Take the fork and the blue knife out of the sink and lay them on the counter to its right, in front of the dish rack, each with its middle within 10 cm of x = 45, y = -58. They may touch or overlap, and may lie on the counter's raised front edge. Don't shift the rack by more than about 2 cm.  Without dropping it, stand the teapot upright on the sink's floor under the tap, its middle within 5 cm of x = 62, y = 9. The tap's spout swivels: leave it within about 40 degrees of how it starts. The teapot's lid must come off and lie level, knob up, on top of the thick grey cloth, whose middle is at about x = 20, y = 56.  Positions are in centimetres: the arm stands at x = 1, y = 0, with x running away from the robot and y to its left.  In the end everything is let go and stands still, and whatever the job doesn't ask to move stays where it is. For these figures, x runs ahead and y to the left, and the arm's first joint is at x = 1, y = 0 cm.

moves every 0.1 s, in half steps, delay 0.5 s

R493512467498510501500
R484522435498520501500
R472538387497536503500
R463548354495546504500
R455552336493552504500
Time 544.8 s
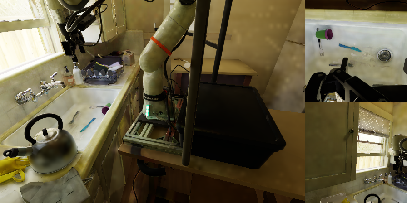C530 R416554438505598519494520402083e531477438

R452554331493554504500
R447552332491554502500
R447552332490554501500
R452556331490554501500
R456560330489554499500
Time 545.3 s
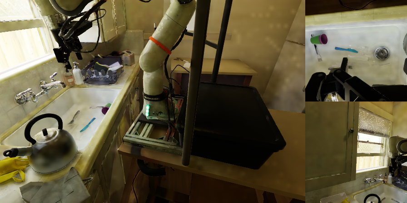C530 R413560423505598519478519404083e525475436

R464562339493552504500
R470562350498550507500
R477552386511536522491
R481538416521520534491
R488528439532510544485
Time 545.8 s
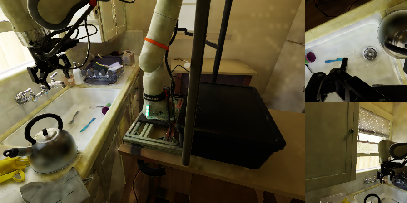C530 R407570392506599514449515415083e507473434

R494520450537504550492
R498518454538502554486
R500518460540502553493
R500520463540502550487
R500522463540502550493
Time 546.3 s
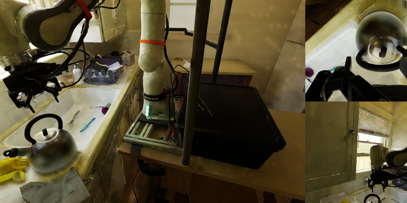C530 R404581370497598519430512429073e488474434

R494532465539502549486
R490542469536502548491
R476562487523504533493
R463578503511504519500
R462558511505506509500
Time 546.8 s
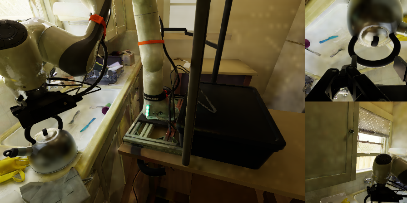C530 R406585363464583543429505430056e478477431

R468530512504506505500
R481506503
R489492496
R493488498
R494490500
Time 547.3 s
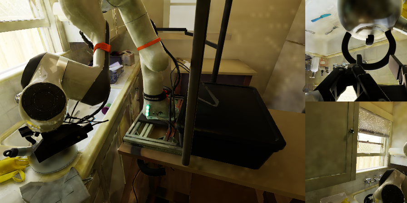C530 R405595360446564555429501429044e465486421

R496494501
R496498501
R496500501
hold
hold
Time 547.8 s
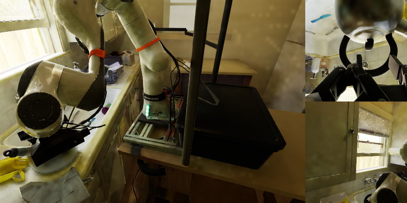C530 R403598361447563556428501431044e461488420

hold
hold
hold
hold
hold
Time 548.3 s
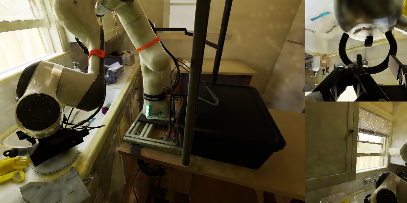C530 R402597361446562557427500431044e461489419

R489516515
R475530529500496500500
R462546542
R458558549497494500500
R463556547496494498500
R470550541496496498500
R477540535495496497500
R481536530495496497500
R482534528496496498500
R482534528
